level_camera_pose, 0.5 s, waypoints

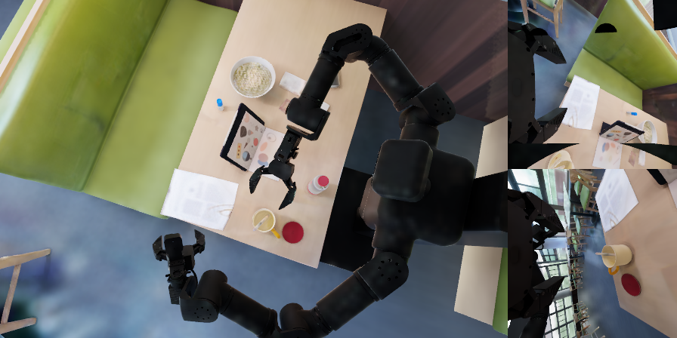R 37 1030 100, -41 45 -80, 85 -12 -51, 108. L -262 1042 1, -28 80 53, 96 22 18, 108. Camera 1290, 0 98 22, 100 0 0
R509757275459545420585488449108 L434761250472580553596522518108

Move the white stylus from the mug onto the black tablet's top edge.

done
